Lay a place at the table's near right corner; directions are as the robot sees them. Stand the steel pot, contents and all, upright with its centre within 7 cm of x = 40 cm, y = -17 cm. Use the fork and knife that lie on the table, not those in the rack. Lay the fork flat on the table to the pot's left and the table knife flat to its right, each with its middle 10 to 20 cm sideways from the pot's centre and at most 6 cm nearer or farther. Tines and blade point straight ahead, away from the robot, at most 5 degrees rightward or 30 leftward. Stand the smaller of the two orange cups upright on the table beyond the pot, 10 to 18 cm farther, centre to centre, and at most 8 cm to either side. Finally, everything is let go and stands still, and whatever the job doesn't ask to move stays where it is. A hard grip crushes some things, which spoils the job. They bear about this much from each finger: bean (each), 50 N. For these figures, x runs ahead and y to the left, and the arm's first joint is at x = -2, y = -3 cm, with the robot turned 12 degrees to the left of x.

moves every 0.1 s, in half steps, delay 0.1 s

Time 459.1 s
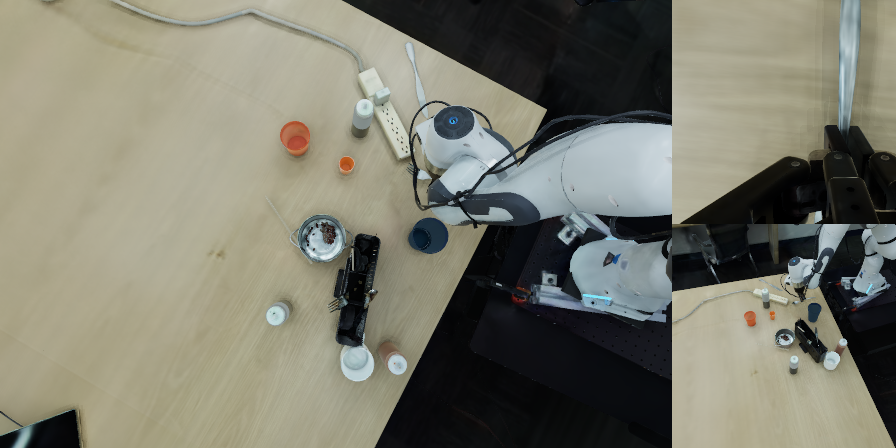C583 R569750310520598492461500408007e605591267

R494522500
R499516501
R499512501
R497504500501500501523
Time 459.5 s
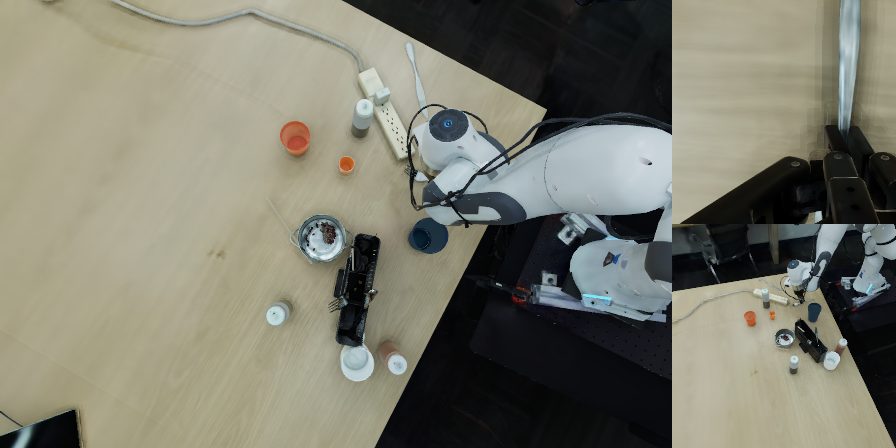C583 R569754310520598491459500409007e602594268

R497502500500500500523
R500500500500500500522
R501500499500500500513
hold
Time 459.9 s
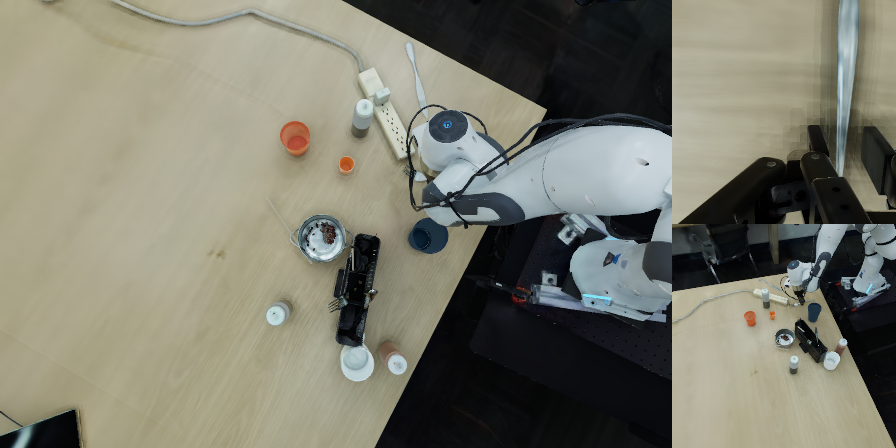C583 R569754310519598492459500409029e602594268

hold
hold
R500478500
R500454503
R497434541500514503500
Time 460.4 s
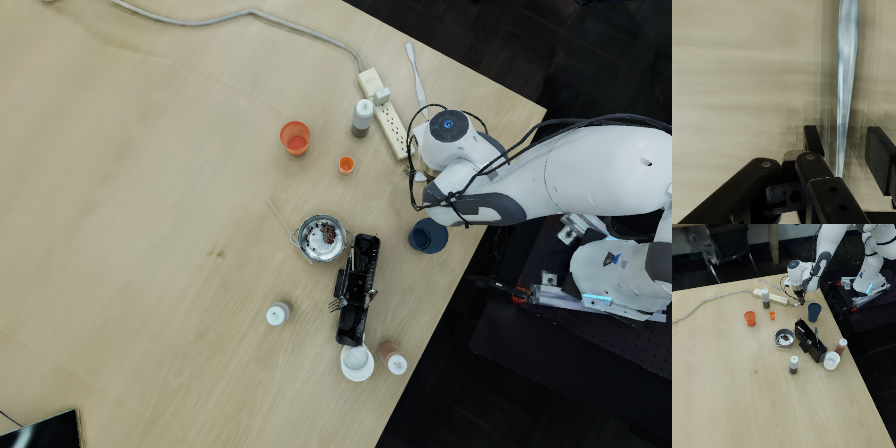C583 R568752310519598492459501409031e603593268

R496434581501526504500
R494452620503532506500
R488464626503536506500
R481476627503540506500
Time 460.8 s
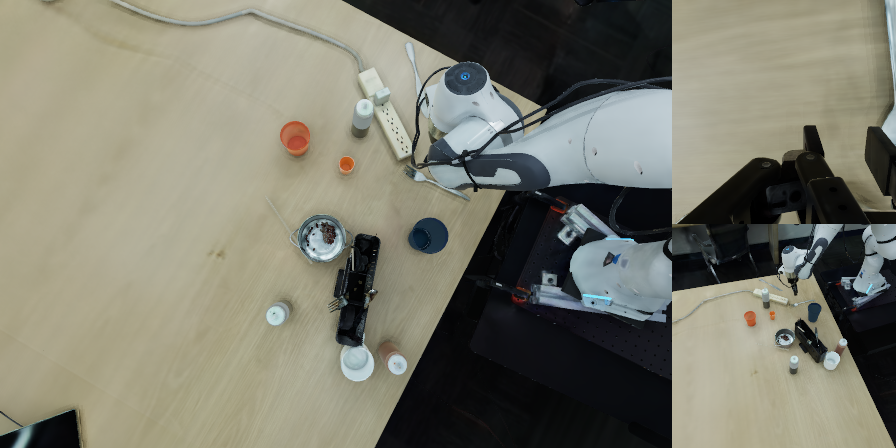C583 R567740329513599491442501419031e609589272

R483484628503540506500
R481492632505542506500
R480498631507544504500
R477510631507544504500
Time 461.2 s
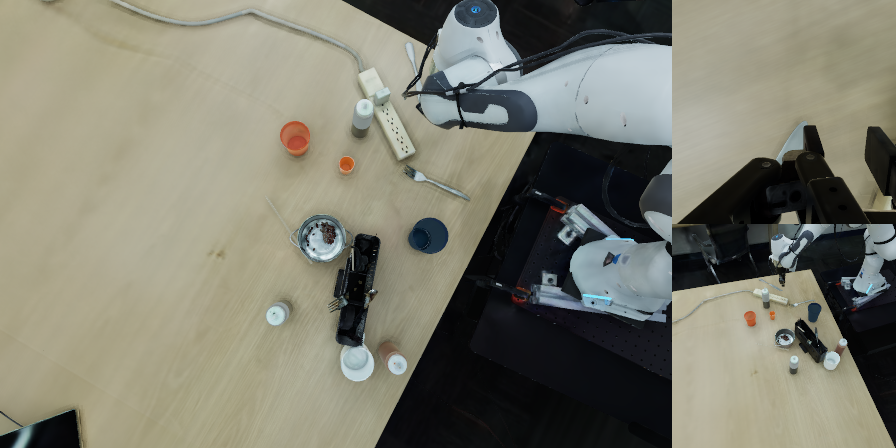C583 R564736356506600493419500441031e606596282

R477518631507544504500
R478536629508544503500
R477548622508544503500
R480548579506530503500
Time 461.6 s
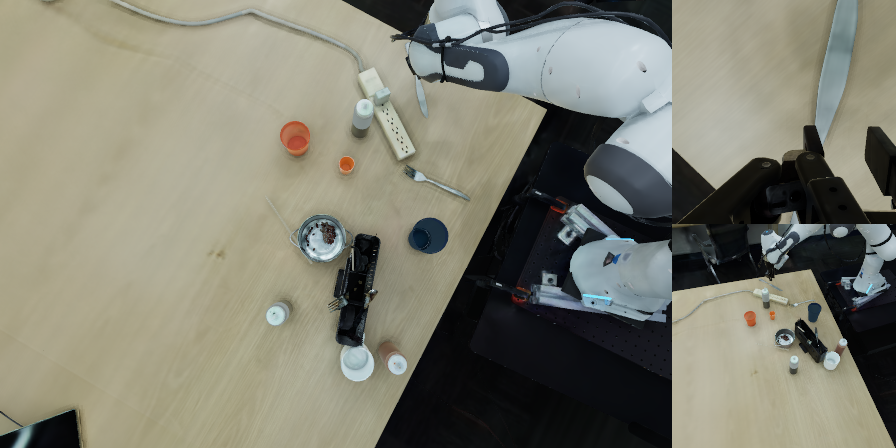C583 R561741382501600498404501471031e602609292

R490540539501514501500
R496514507
R497502503
hold
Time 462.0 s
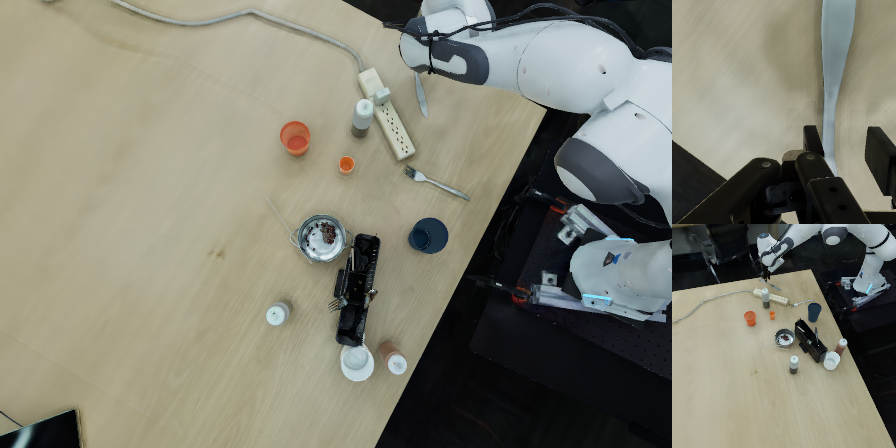C583 R559747390500600500402500481031e600619298

hold
hold
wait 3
R502512496
R504524493
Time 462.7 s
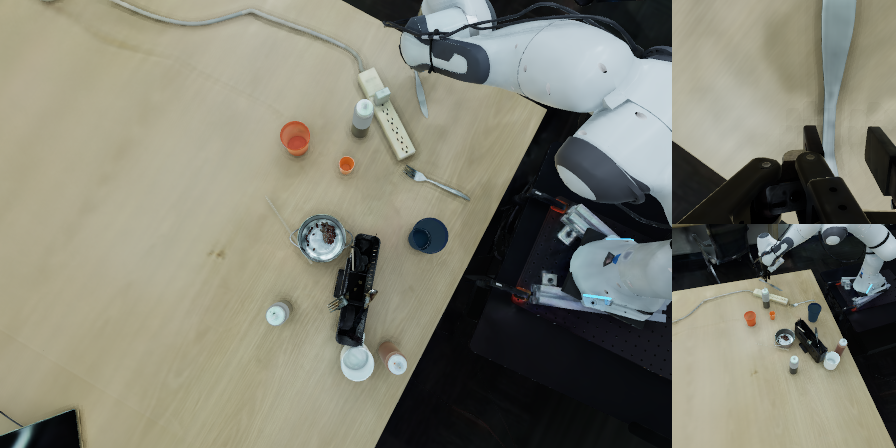C583 R559748390500600499402500481031e600620298

R506532495
R504530499
R500520500
R499514501
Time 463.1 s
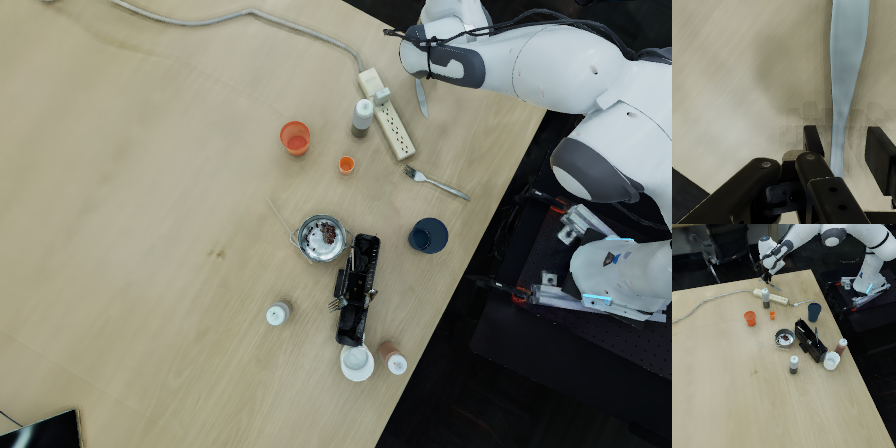C583 R560753389500600499402500481031e600622299

R499510501
R500510503
R500506503
R500504503
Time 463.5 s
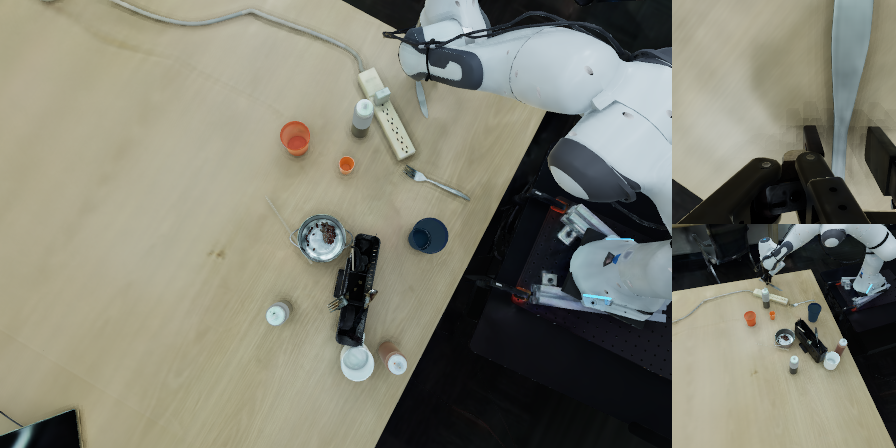C583 R560755389500600499402500481031e599623299

hold
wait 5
R500502500
R500504500
R500506500500500500470
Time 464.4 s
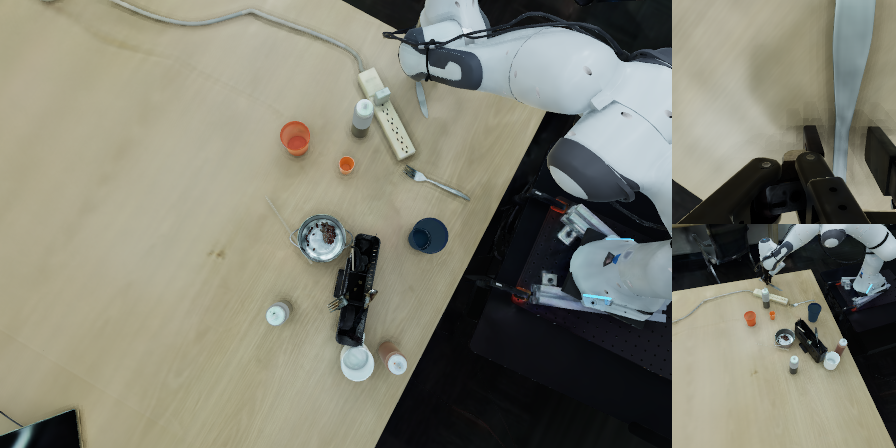C583 R560755389500600500402500481031e599623299

R500508500500500500470
R500506500500500500473
R499506499500500500483
R497506497500500500490
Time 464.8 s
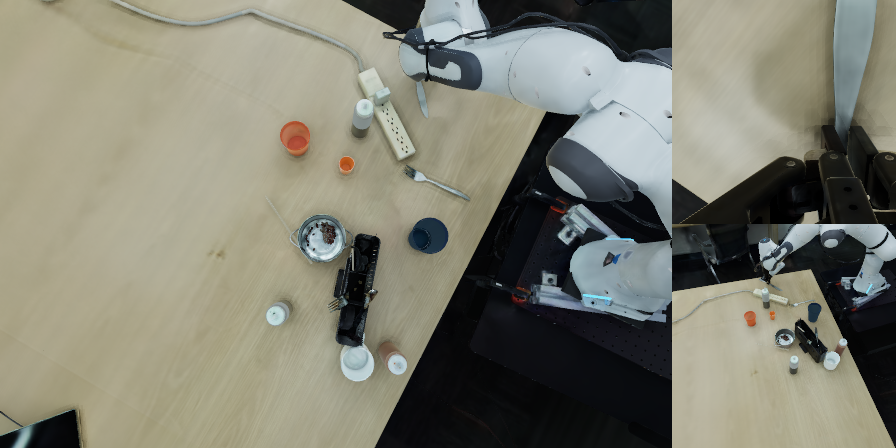C583 R560756389500600500402500481011e599623299

R499506499500500500490
R502490493500500500490
R505476487
R511462476500508500490
R516452474500514500490
R513470482501508499490
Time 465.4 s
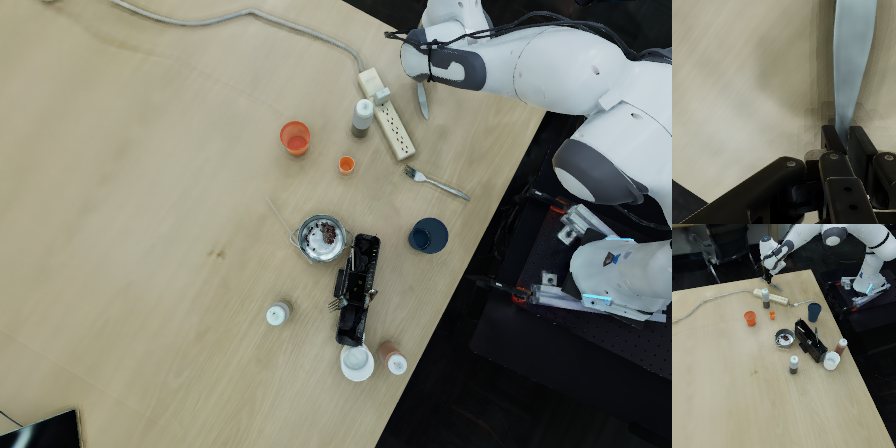C583 R560752386500600500401500484011e600620298

R506488495
R504500502
R506496503
R503492503
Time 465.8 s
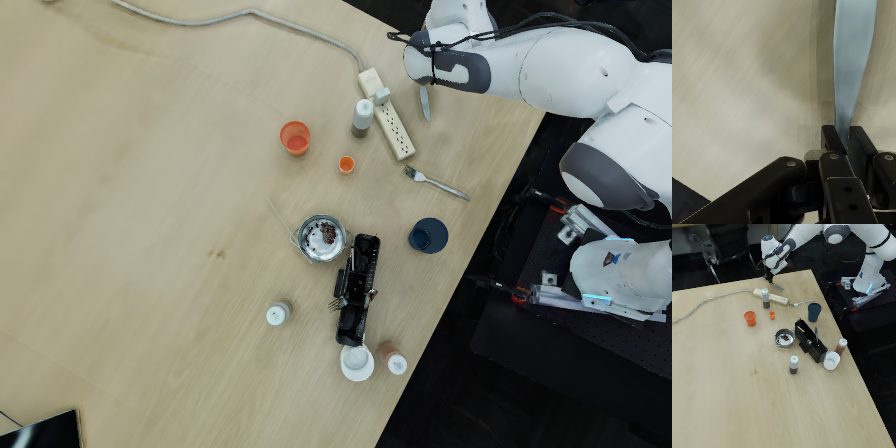C583 R561750385500600500401500486011e600617295

R501492501
R503496500
hold
hold
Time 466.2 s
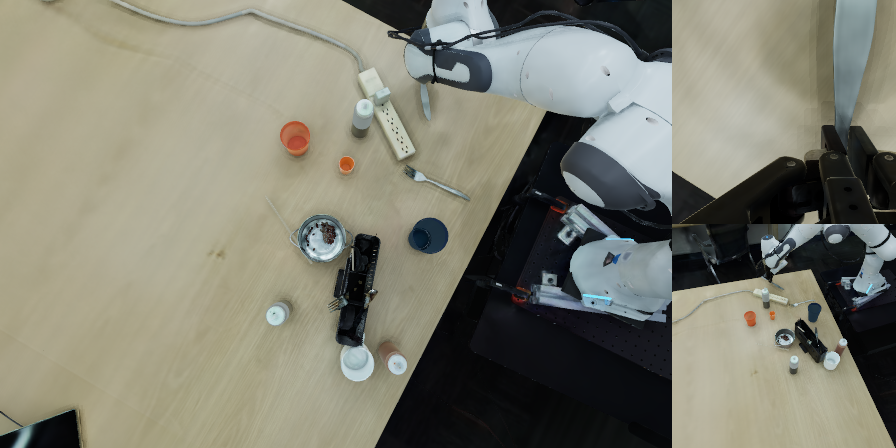C583 R561749385500600500401500486011e600616295

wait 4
R515488478500518500490
R530478453500534500490
R560480417500562500490
R577494398500586500490
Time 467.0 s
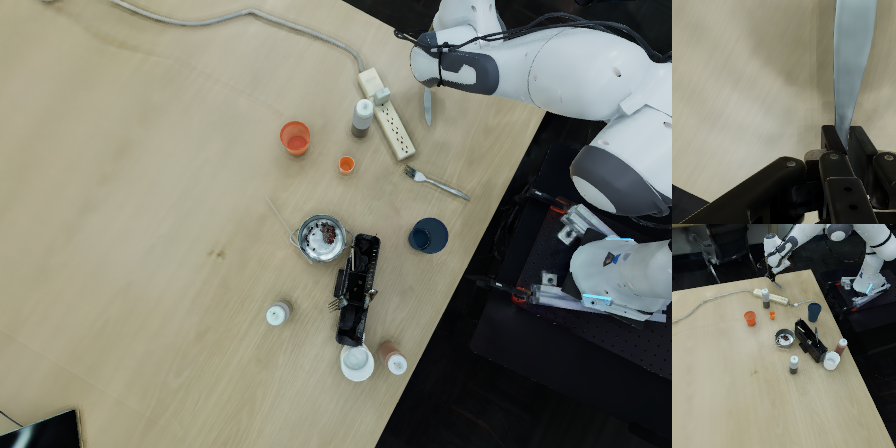C583 R566746379500600499400500506011e600611291

R591514401501594499490
R585518412503594500490
R580518431503596500490
R584514441501596499490
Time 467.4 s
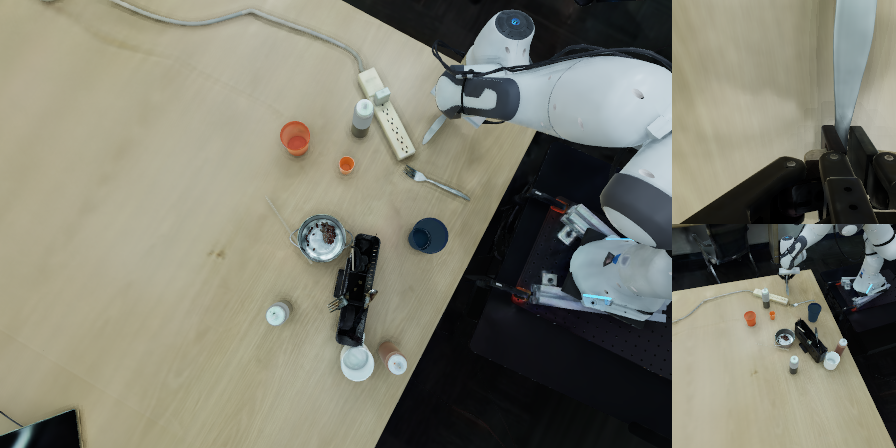C583 R584749359500600499428501569011e602601281

R585504462500594500490
R586498475501594501490
R586492496501594501490
R586494507501594499490
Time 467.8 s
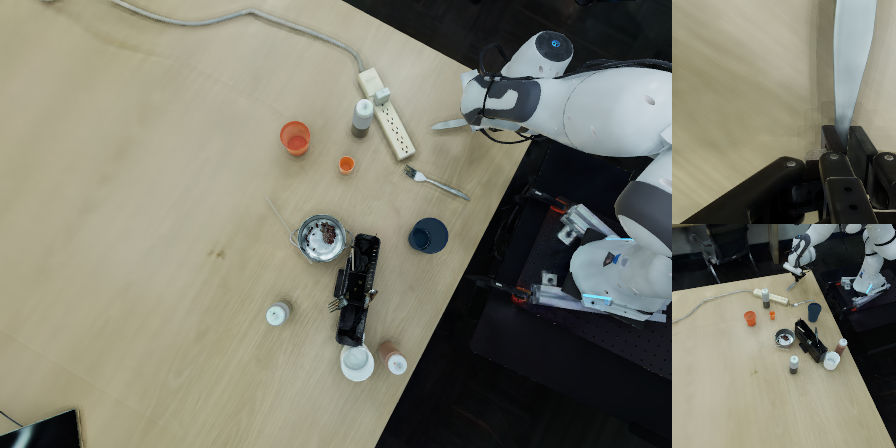C583 R600750352500600499483501599011e603597279

R565508516500572500490
R545522519500548500490
R522530515500526500490
R507526510500510500490
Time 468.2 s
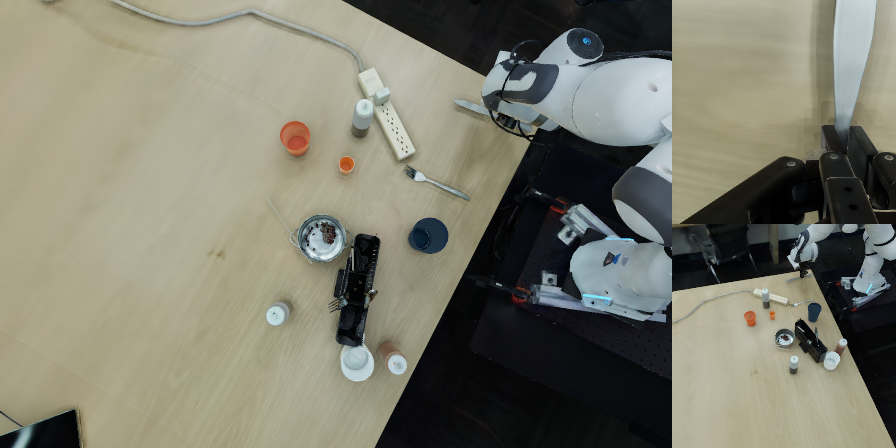C583 R615752354500600500538500592011e604598282

R496518504
R498514504
R501508504501500499520
R500506506501500499520
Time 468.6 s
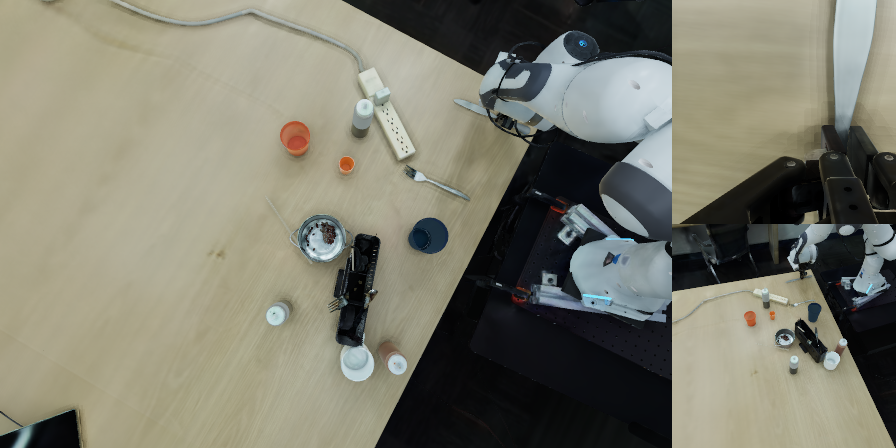C583 R616755354500600499541501591011e602601284

R498502504500500500520
R500502503500500500510
hold
hold
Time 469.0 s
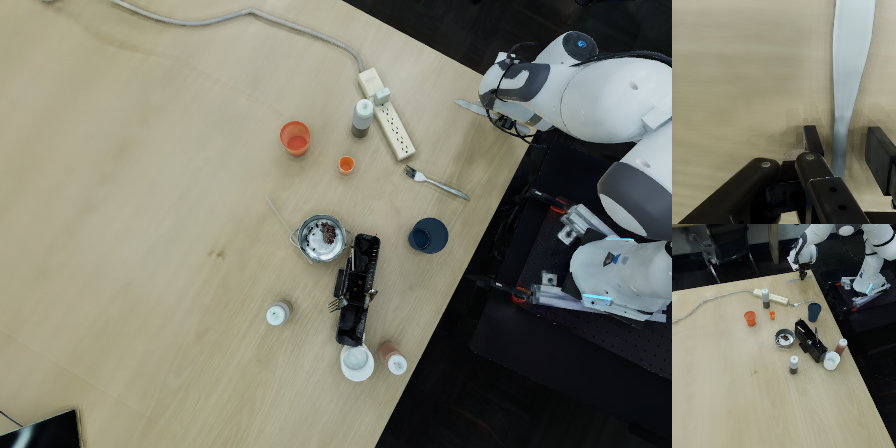C583 R615755355500600499541501591031e602602284

hold
hold
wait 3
R496486498
R493470496
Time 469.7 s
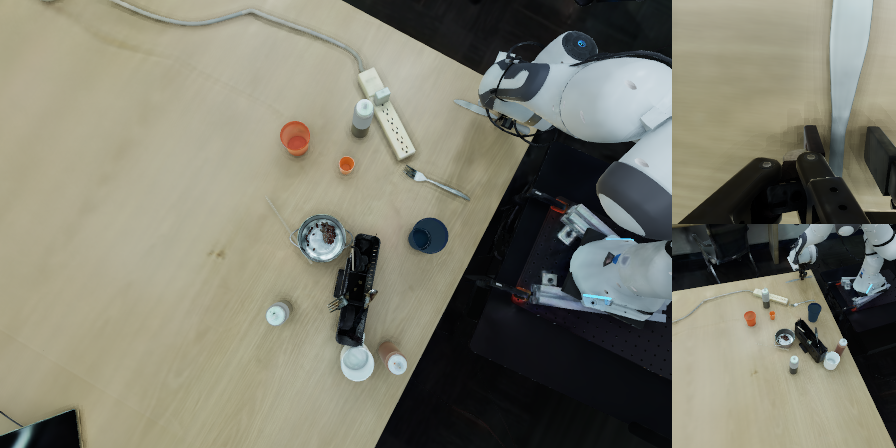C583 R616755355500600499541500591030e602601283

R455452466500492500500
R419446436500486500500
R395452420501484499532
R401458426501482499532
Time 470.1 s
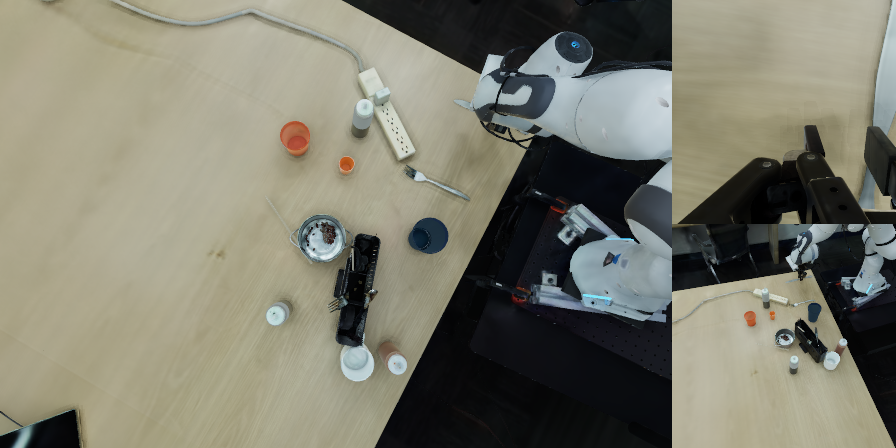C583 R603746348499600500534500594032e605594275

R406462434499482499529
R402462438499482499520
R396466435499482499511
R393470438500482500500
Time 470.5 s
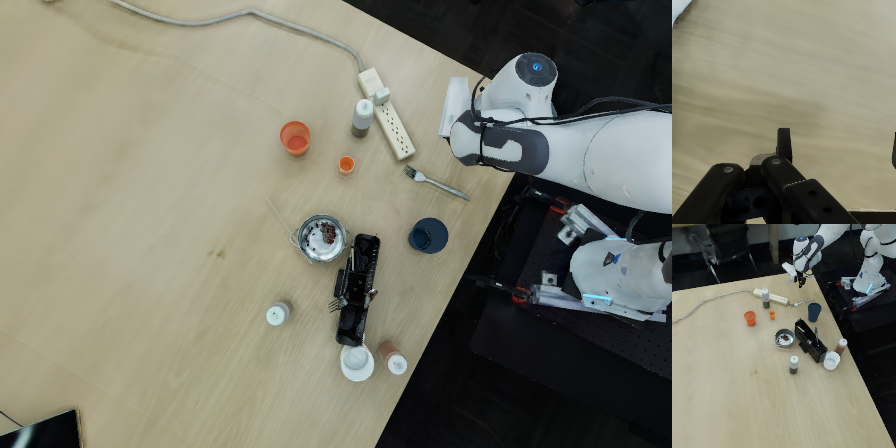C583 R585740336500600500522500598060e606589262

R393470447500480500500
R393470450499478499500
R387474455499478499500
R382480462499476499500
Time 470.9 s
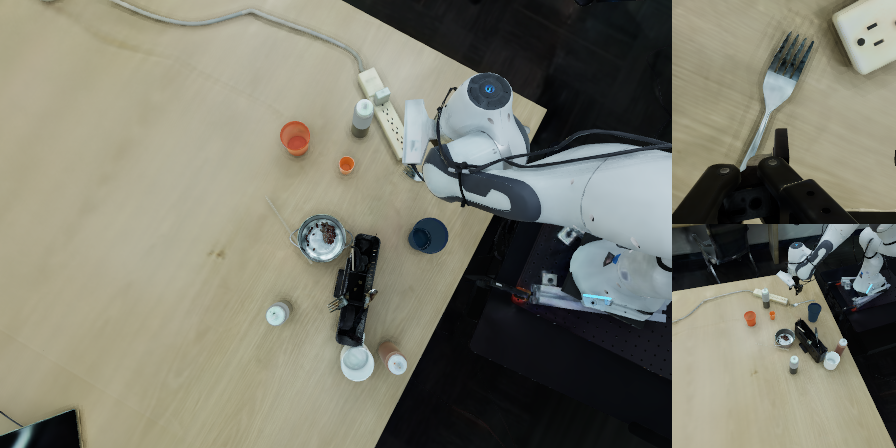C583 R562734324500600500506500600063e606588253

R379488476500474497500
R377492483500474497500
R374500494500472500500
R375506504497470500500
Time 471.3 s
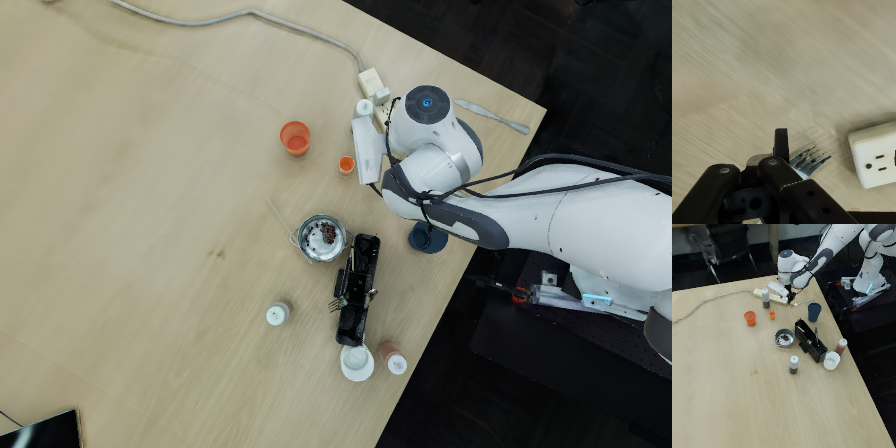C583 R533730317500600501484499599063e599595250

R383524519499472499500
R389538527499474499500
R430544519500484500500
R469538510499494499500
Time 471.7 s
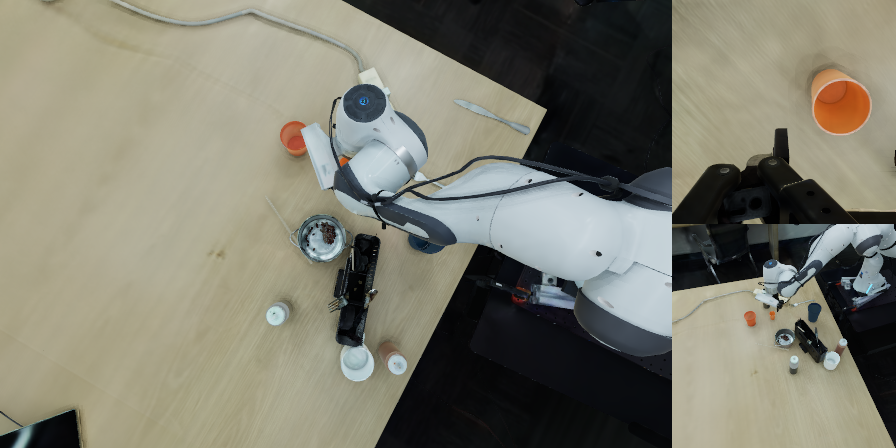C583 R511736320500600501465500594063e589608254

R494514500
R494500497
hold
hold
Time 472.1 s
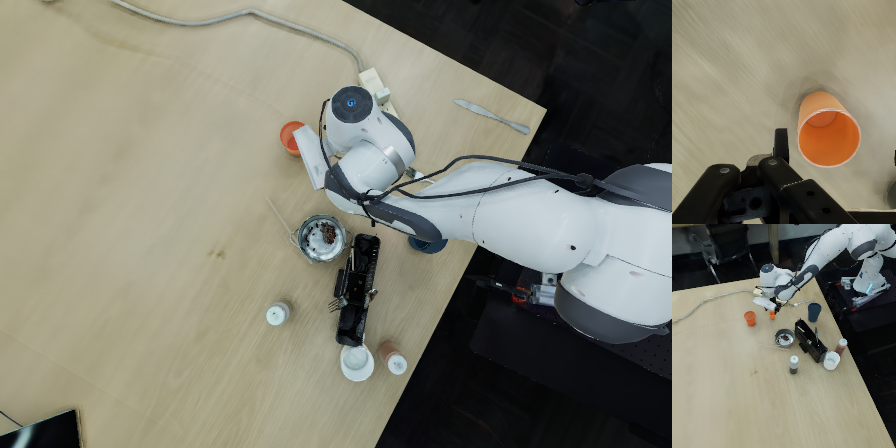C583 R508740321501600500463500593063e587613257

hold
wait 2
R504514496
R509532497
R507542499
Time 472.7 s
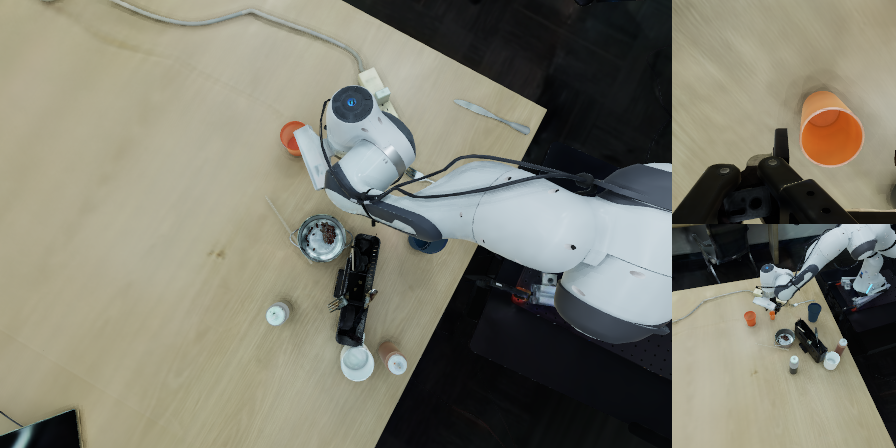C583 R508740321501600500464501593063e587613257

R503538503
R499522501
R499516501
R499512501
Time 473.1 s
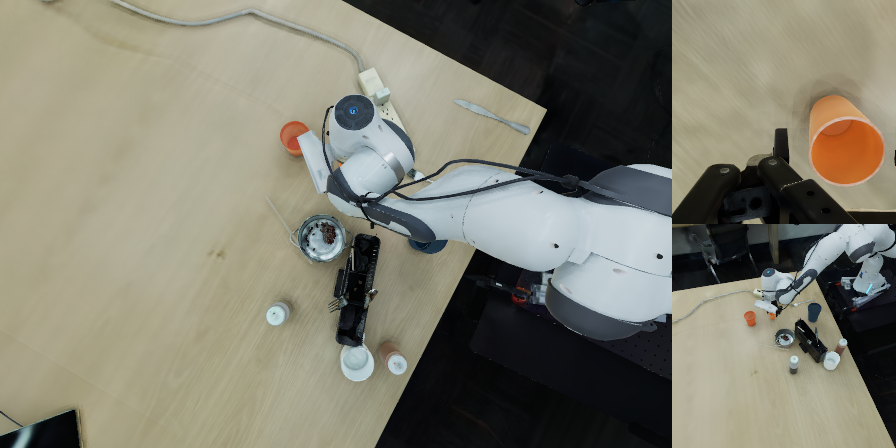C583 R510747320501600500464501593063e585616257

R499512501
R496506501
R497504503
hold
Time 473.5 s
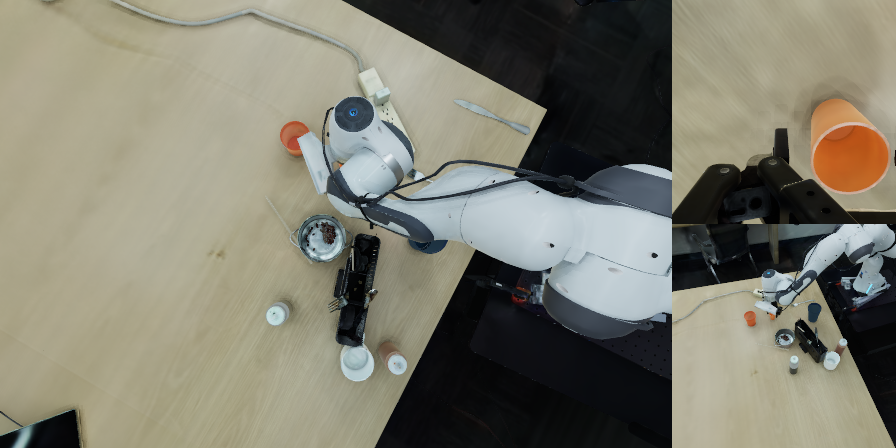C583 R510749320501600500464500593063e585617257

hold
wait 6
R500500500500498500460
R500500500500498500460
R500500500500500500460
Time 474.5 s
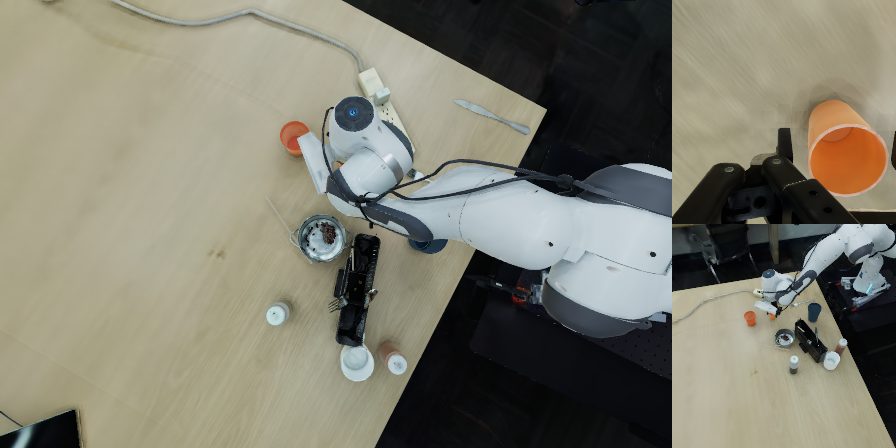C583 R510749321501600500463500593055e585618258

R500500500500500500460
R503486494500500500460
R507474490500500500460
R517460486500500500460
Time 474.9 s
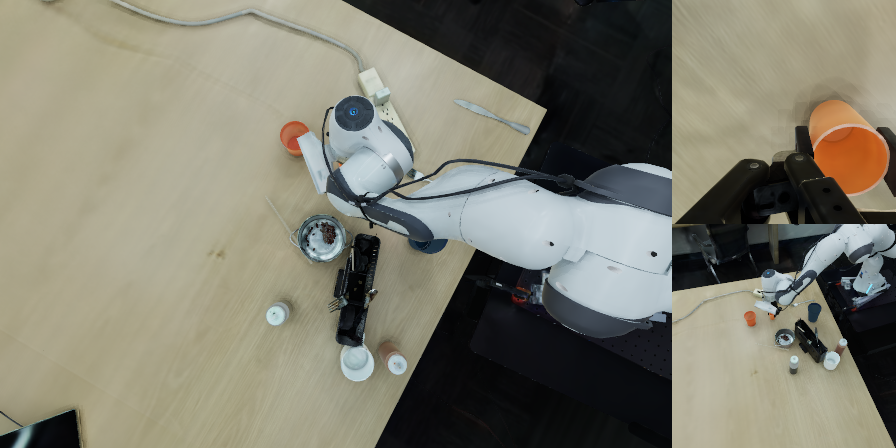C583 R510748320500600500463500593040e585617257

R526458487
R520476492
R509492497
R501504501
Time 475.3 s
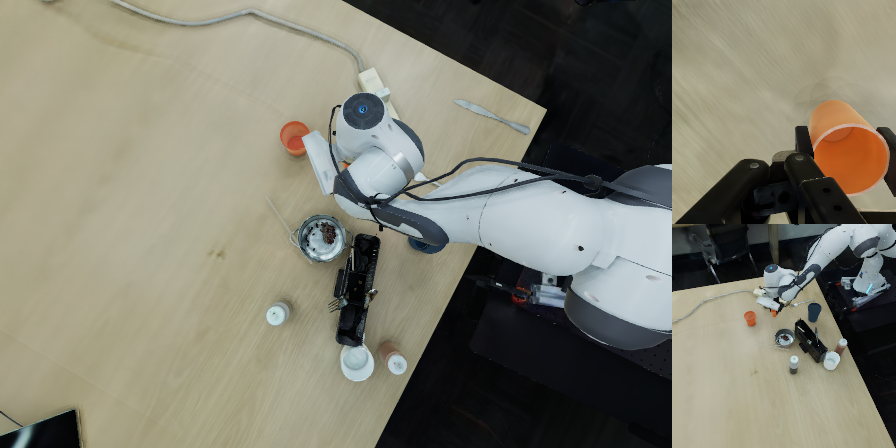C583 R513741318500600499463501593040e588610255

hold
hold
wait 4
R523482495
R546466490
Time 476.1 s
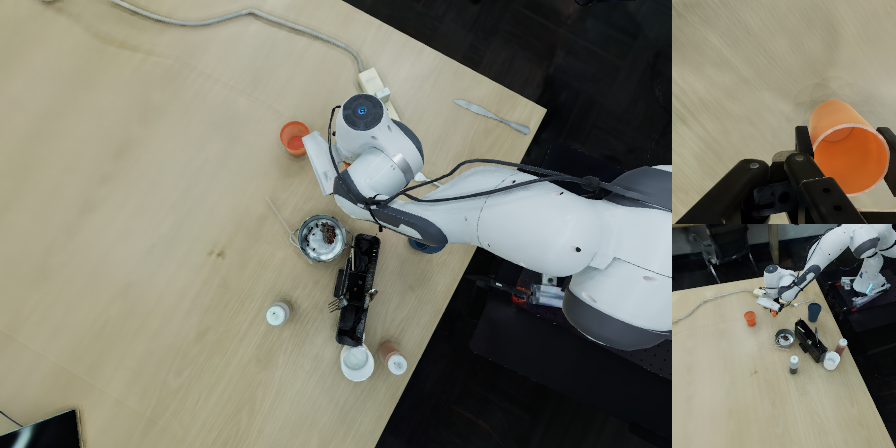C583 R513742318501600500463500593040e589609255

R588456497
R613460507
R626480533
R619490548
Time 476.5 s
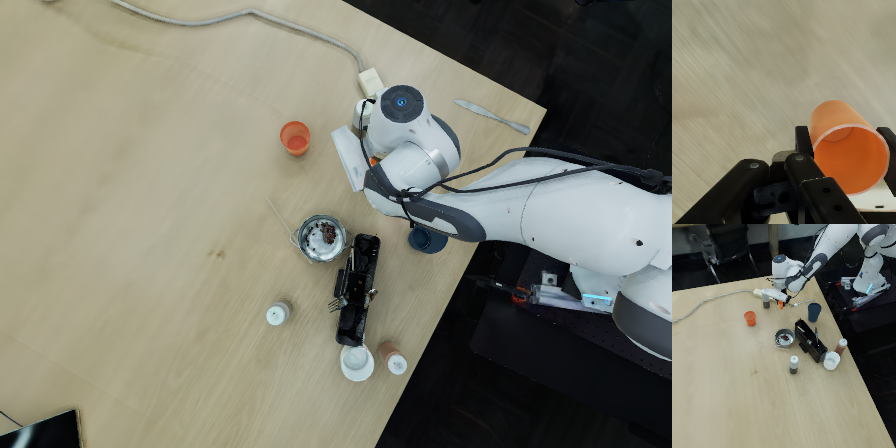C583 R531734319501600500463501593040e597598255

R605502572
R596508583
R582516591
R576524593
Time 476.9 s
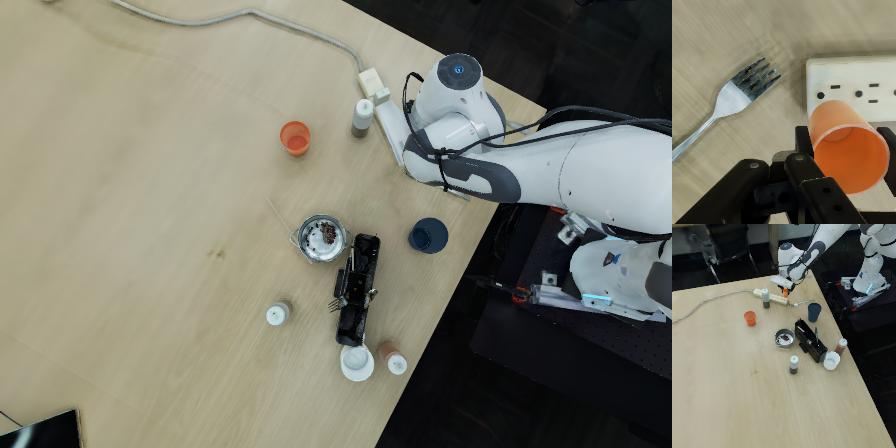C583 R554734334501600500463501593040e602592262

R561538586
R548548578
R524548552
R512542533
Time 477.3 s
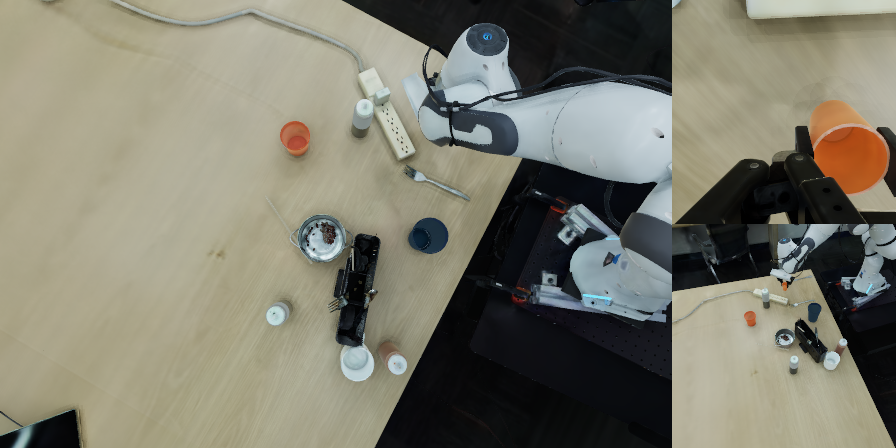C583 R567742351501600500463501593040e601597272

R498530513
R498524507
R497518506
R497512506
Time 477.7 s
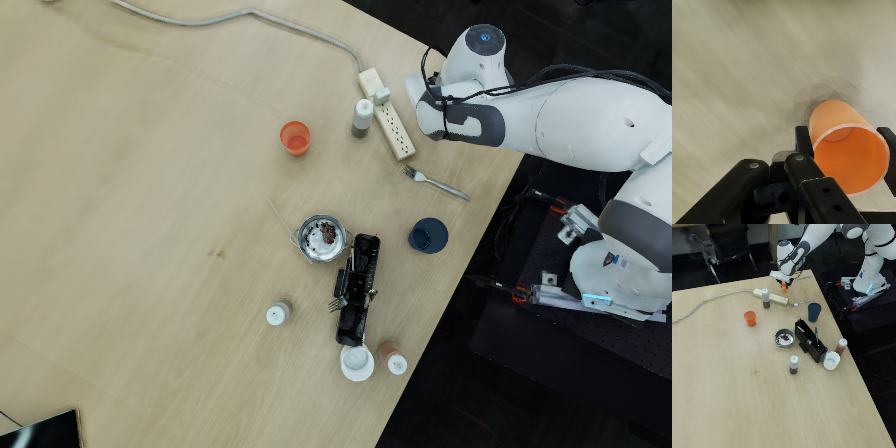C583 R568747353501600500463501593040e599601276

R496506504500500503523
R497504503501500501523
R497504503500500500523
R499502501500500500515
